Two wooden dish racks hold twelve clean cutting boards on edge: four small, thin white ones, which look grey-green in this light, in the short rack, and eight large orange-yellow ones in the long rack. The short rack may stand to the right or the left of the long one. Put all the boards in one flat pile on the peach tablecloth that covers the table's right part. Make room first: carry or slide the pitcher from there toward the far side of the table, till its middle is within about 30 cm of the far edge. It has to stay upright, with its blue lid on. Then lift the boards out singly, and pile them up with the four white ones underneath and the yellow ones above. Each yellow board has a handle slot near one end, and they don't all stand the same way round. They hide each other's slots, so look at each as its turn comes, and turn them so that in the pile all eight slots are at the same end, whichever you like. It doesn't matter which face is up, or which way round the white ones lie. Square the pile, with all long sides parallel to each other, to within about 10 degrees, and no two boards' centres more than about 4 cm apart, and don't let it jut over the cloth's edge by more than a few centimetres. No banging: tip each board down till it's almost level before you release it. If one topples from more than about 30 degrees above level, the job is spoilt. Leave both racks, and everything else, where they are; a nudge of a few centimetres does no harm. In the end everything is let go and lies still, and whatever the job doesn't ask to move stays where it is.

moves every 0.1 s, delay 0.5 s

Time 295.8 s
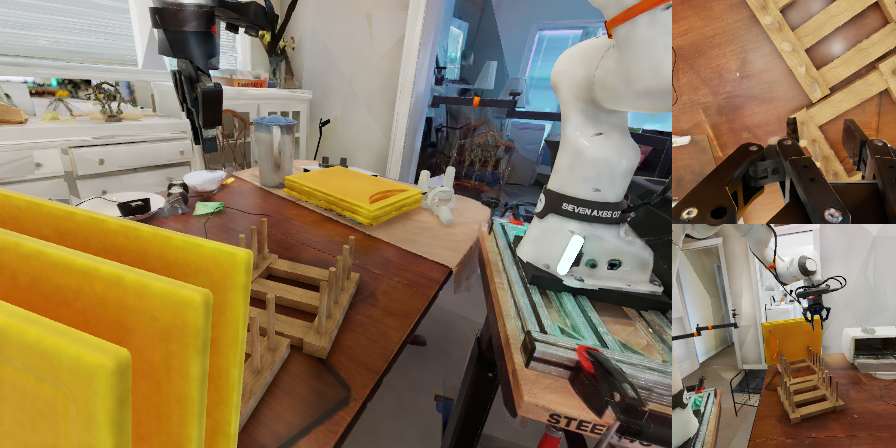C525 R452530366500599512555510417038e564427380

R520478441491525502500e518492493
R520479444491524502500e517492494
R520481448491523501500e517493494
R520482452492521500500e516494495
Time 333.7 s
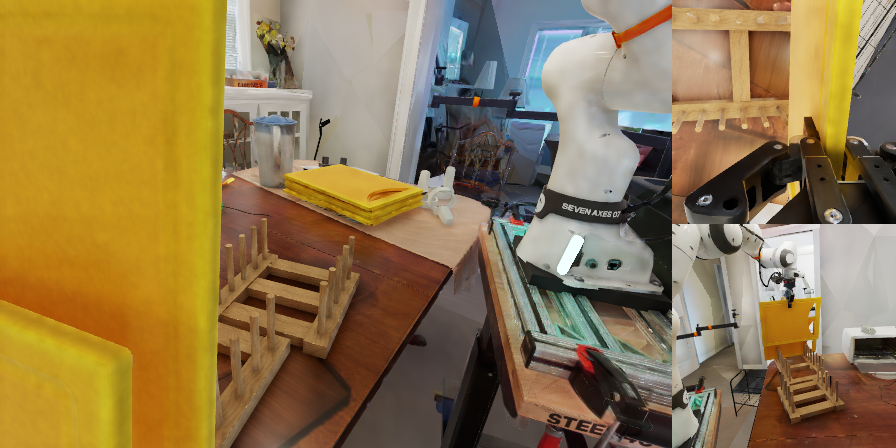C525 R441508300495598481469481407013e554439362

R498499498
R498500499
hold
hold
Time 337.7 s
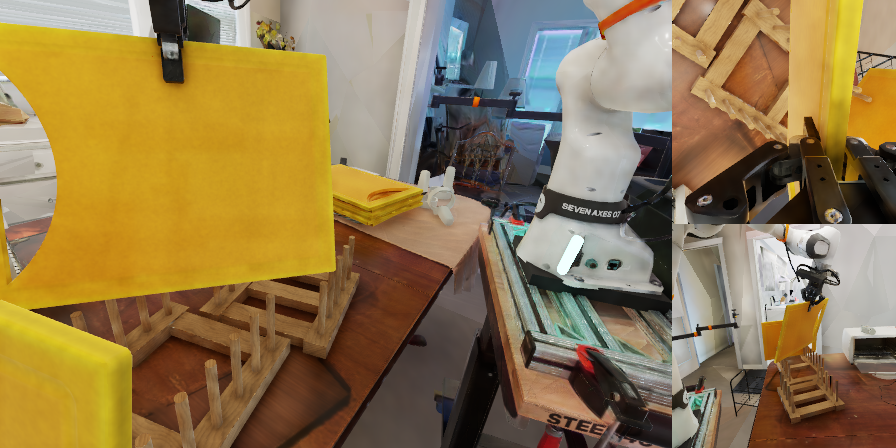C525 R451510356513593465533463413013e562428386

R522499537492482495490
R519500530494485495490
R519501534495485495490
R519502536495483495490
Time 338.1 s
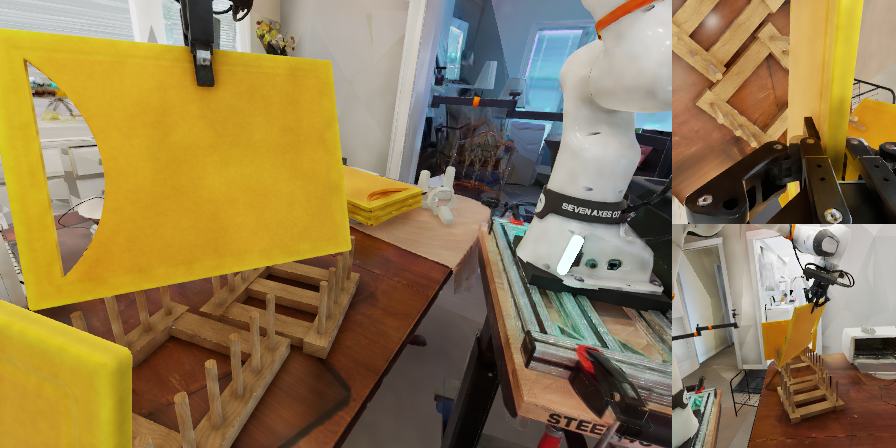C525 R457510367520591464544459420013e561429389

R522501540494481494490
R519500532494485494490
R520500534494484494490
R520501536494483494490
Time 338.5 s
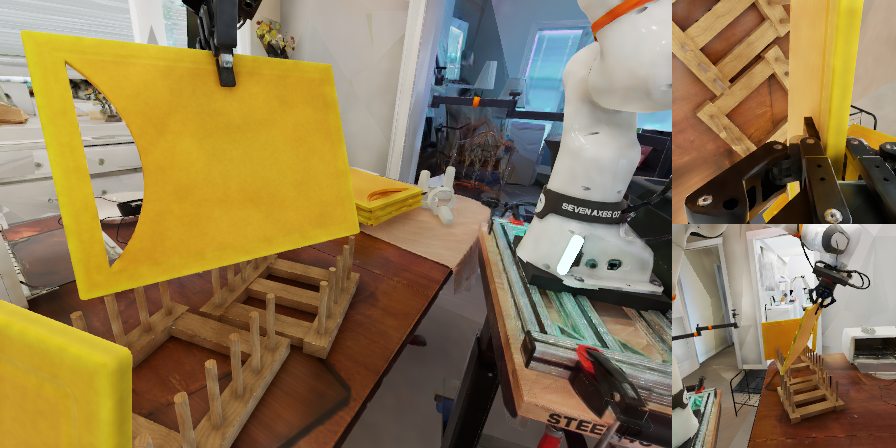C525 R460511378526589463553455428013e560430393

R523501541494481493490
R521500532495485493490
R521500534495484493490
R522500536495483493490
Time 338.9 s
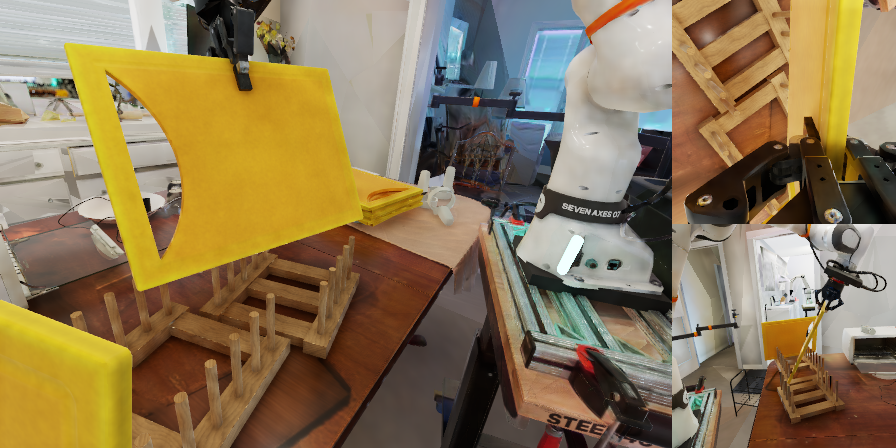C525 R463512389533588466562452438013e557434396

R524500540494481492490
R522499532495485493490
R522499534495485492490
R523499536495483492490
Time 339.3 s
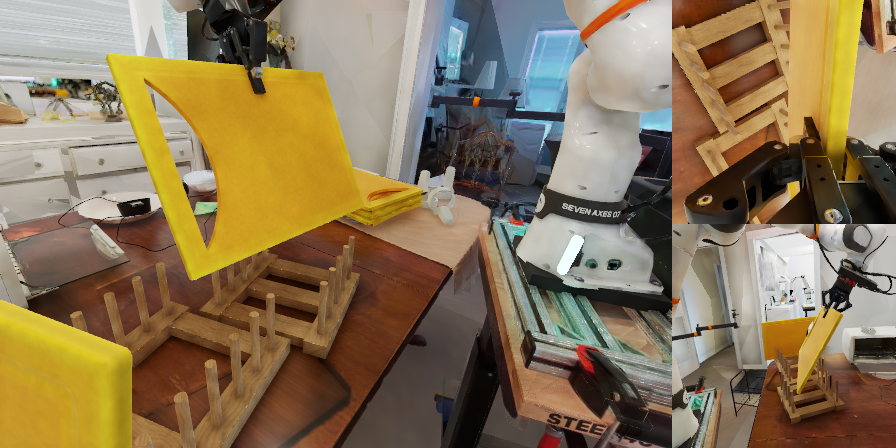C525 R466514400540586469569450448013e553437399

R526499540495481491490
R524499531495485491490
R524499533495484491490
R525499535495483491490
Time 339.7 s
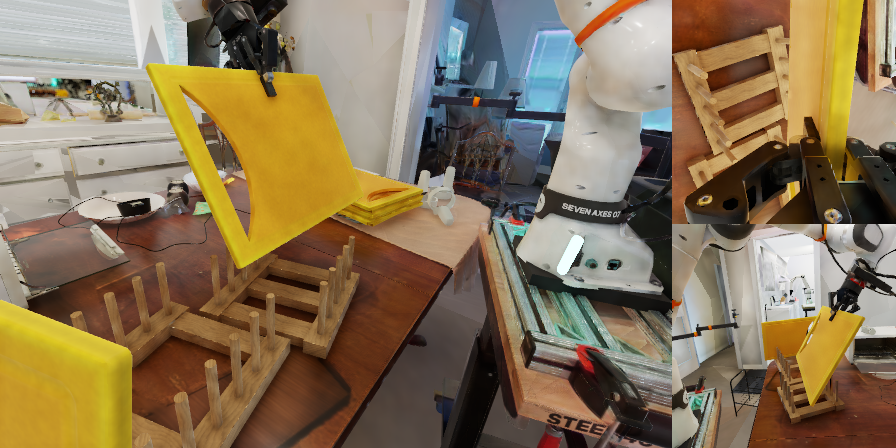C525 R469516412546585475575447459013e550441402

R527499541496481490490
R525497532496485491490
R526498533496485490490
R527498535496483490490
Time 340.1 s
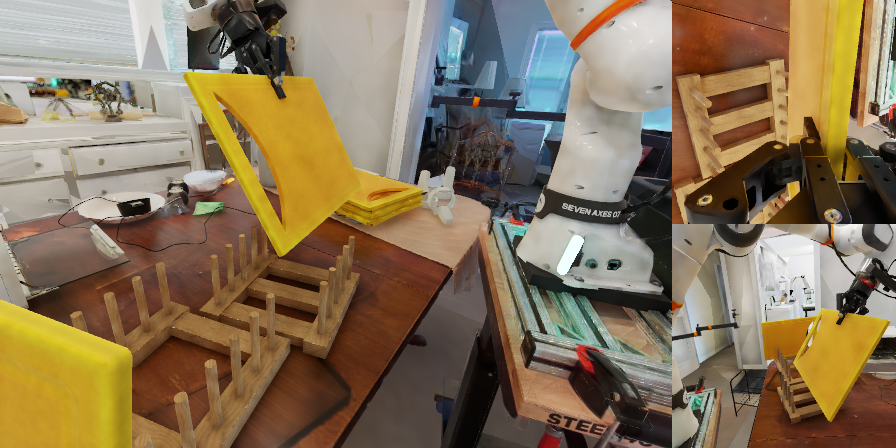C525 R472517423552583481578445471013e548446405

R529498540497481489490
R527496531497485490490
R528496533497485490490
R528497535497484489490
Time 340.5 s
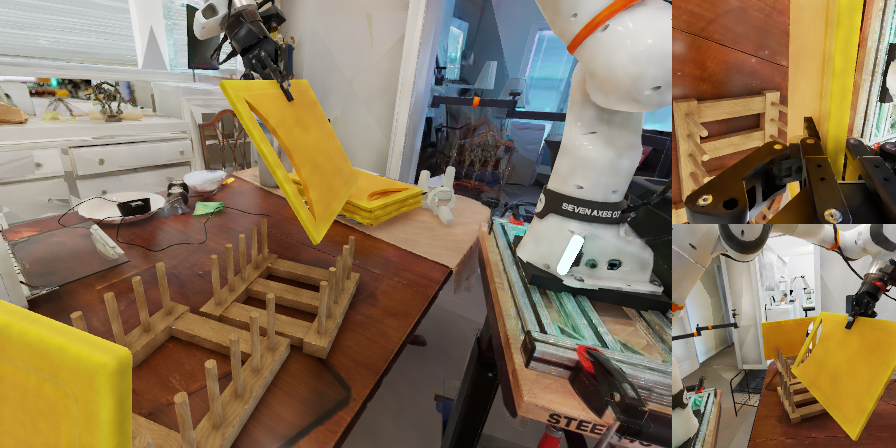C525 R475519434557582488580442483013e546449407

R529498541498481489490
R526498533498485490490
R526500535498484490490
R527501538498483490490
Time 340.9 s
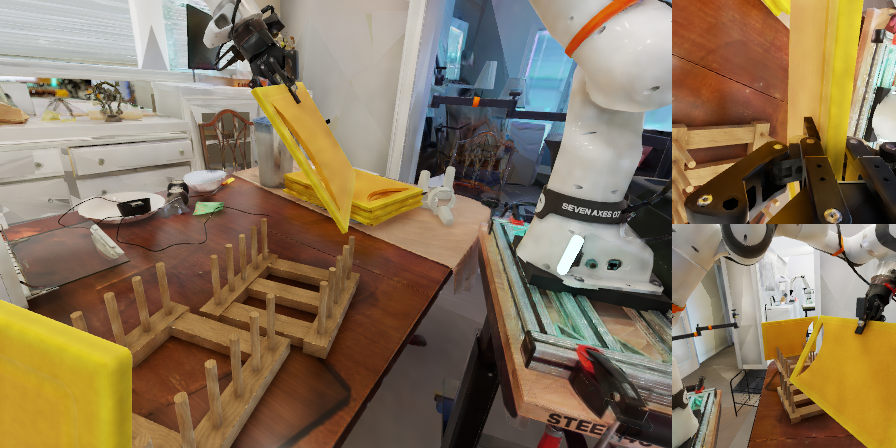C525 R478521445560580497579440494013e545451409

R529502544499481490490
R528500535499484491490
R530500536499484490490
R532498537500483489490
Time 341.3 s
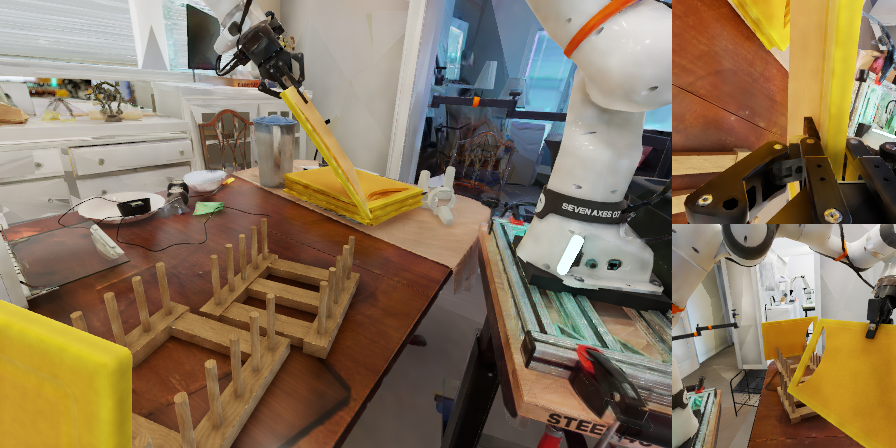C525 R481521456564577505577436505013e545452411

R534497542500480489490
R532494534500484490490
R534493535500483490490
R536493537501482489490
